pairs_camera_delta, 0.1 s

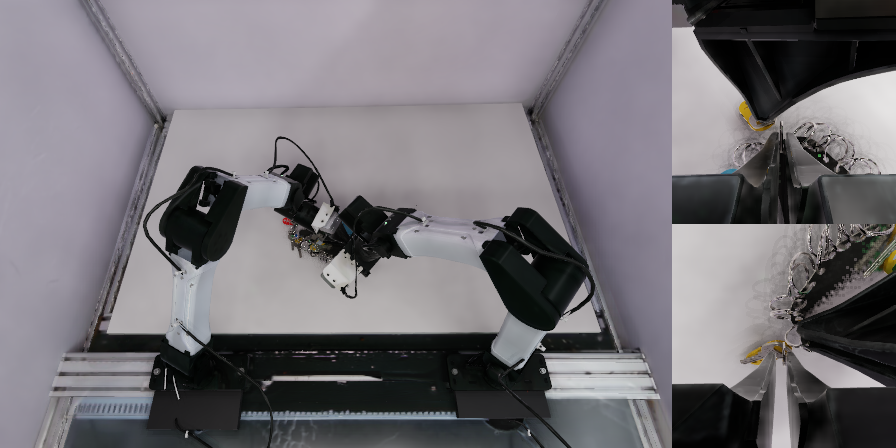R 63 54 897, -28 27 92, -71 -70 -1, 3. L 33 45 905, 87 49 3, -46 85 -26, 2. Camera 853, -3 -49 -87

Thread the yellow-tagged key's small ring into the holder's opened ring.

R: position x=+0 y=-1 z=+0 rotation rx=+0.3 ry=+0.0 rz=+0.1 grip=-3 | L: position x=+0 y=-1 z=-2 rotation rx=+0.4 ry=+0.2 rz=+0.0 grip=-2
